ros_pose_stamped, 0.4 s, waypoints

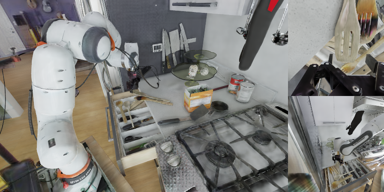R 529 281 38, -5 7 -100, -94 -34 2, 73. Camera 44 -478 590, 49 66 -57, 75 -65 -10
pose: {position: {x: 0.5285, y: 0.2814, z: 0.0379}, orientation: {x: -0.818, y: 0.573, z: 0.041, w: 0.015}}
gripper: {position: 0.0734}

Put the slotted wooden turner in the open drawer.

pose: {position: {x: 0.5318, y: 0.2835, z: 0.0097}, orientation: {x: -0.815, y: 0.578, z: 0.030, w: 0.023}}
gripper: {position: 0.0729}
